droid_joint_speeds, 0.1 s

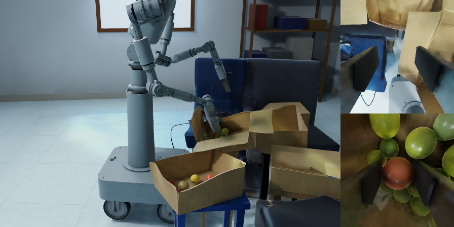R joints 129 -93 -117 -53 30 48 -6, 445 -7 152, 21 44 -87, 35 -87 -35, 45. L joints -102 -110 130 -110 35 92 -27, 513 171 393, 40 1 -92, 0 -100 0, 56. Base. Head -24 71. Camera 392 -2062 1027, -11 93 -34, 99 11 0

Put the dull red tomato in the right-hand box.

[-0.20, 0.17, 0.06, -0.65, -0.08, 0.39, 0.15, 0.51, 0.00, 0.00, 0.00, 0.00, 0.00, 0.00, 0.00, 0.37, 0.000, 0.000, 0.00, 0.00, 0.00]
